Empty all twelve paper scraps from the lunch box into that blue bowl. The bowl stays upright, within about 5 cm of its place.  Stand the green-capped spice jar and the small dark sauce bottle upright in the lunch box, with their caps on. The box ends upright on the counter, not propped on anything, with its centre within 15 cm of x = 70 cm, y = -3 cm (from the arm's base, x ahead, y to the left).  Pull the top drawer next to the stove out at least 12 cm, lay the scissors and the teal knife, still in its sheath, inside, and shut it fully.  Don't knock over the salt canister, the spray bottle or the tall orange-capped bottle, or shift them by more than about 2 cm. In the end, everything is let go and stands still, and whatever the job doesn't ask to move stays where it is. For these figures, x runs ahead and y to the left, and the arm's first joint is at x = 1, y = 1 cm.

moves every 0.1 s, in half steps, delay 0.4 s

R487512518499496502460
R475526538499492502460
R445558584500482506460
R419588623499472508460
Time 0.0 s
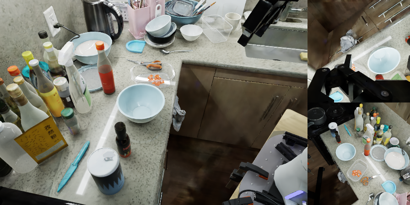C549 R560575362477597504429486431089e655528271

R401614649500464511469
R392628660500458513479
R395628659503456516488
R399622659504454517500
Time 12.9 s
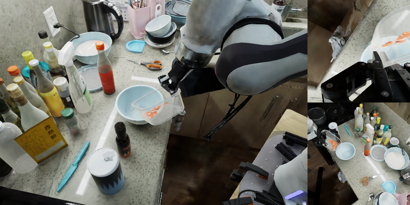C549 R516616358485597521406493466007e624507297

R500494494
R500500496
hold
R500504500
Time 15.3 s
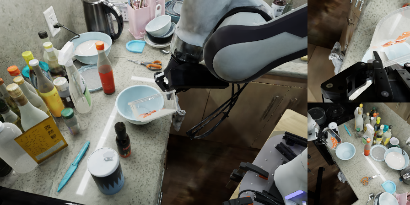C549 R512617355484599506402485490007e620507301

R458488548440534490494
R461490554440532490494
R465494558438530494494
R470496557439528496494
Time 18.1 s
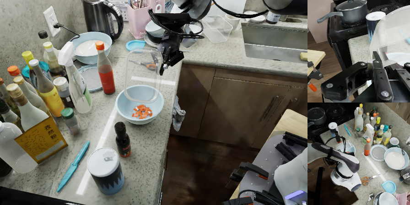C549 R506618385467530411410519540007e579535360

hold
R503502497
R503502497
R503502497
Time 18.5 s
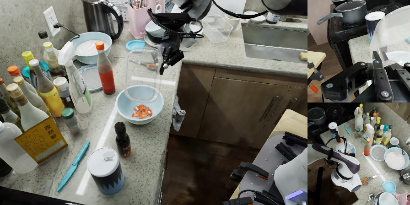C549 R505618386466529411411521540007e579536360

R503502497
R503502497
hold
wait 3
R499494487511498500494
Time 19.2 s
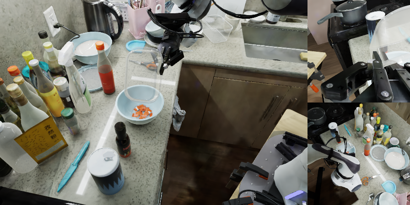C549 R506618386467530410411521540007e579536360

R495488474520498497494
R489472449545496494494
R483458427567498491494
R485446420581496494494
R492440420584496498494
R506456455577496506494
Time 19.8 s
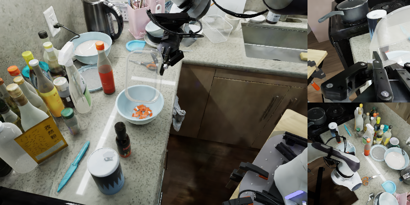C549 R505618384469536412410520539007e580531355

R515480493567496515494
R524512545559490524494
R526536585556484532494
R525554621558474539494
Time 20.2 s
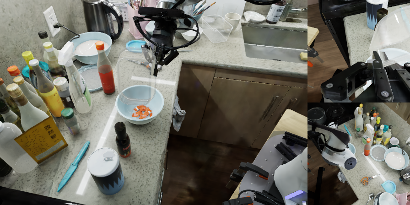C549 R500611375476568431408506539007e585518339

R522562645562468545494
R521560655567464549494
R517556660571464550494
R507554650571464550494
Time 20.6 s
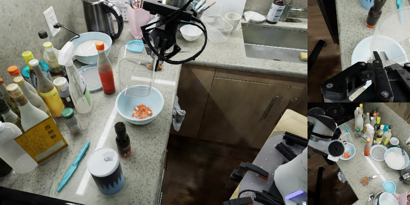C549 R502612384469582452406483531007e593512330

R505552645570466548494
R499554634572466542494
R496556631575468539494
R484562616578472532494
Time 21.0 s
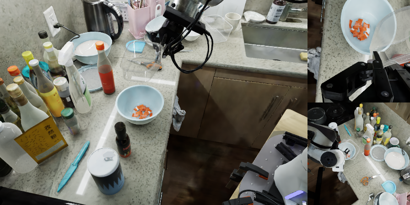C549 R504620406456586475411455503007e593513332

R476566604578474525494
R470566585577478518494
R465564575572482512494
R466554566565486509494
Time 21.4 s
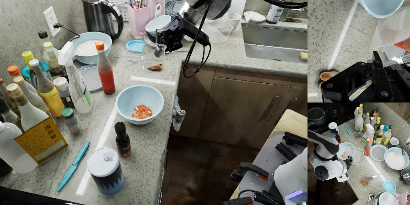C549 R504626423441581493423442473007e590515336

R470548562557490507494
R478542558552492505494
R483538558548494503494
R488538553542494503494
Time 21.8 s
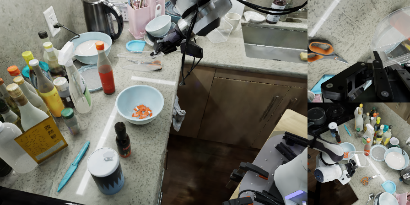C549 R499635432432572513435448444007e585519342

R489540551538496501494
R493548542530496501494
R495552535523498502494
R499562525515500501494
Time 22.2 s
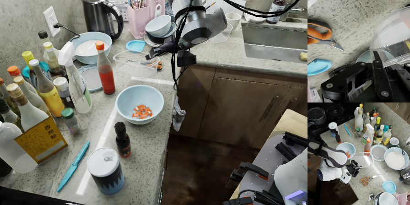C549 R494640438427563526442462428007e580524347

R505568521509502499494
R506570517507502498494
R505568515
R506556513
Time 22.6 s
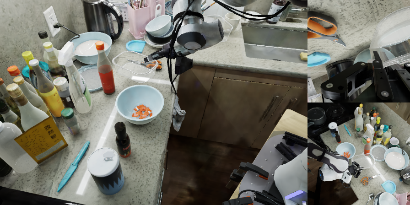C549 R492645440425559531444469423007e577528350

R504546512
R505530515
R504518517
R504510517
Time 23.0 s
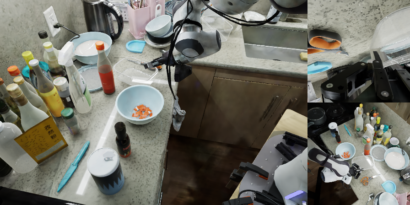C549 R492654439425559531444470423007e575532353

R505508515
R505508515504502500530
R506510513504502500529
R507510511503502499528
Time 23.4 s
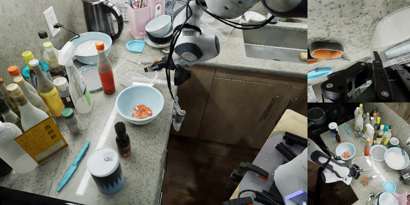C549 R492658439425558531444470423007e574534355

R504512506501502498519
R501510503501500498510
R500506500
hold
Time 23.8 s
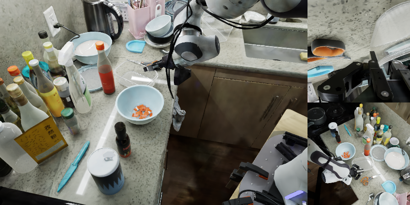C549 R493658441425558532444471423021e574534355

hold
hold
hold
R510478491
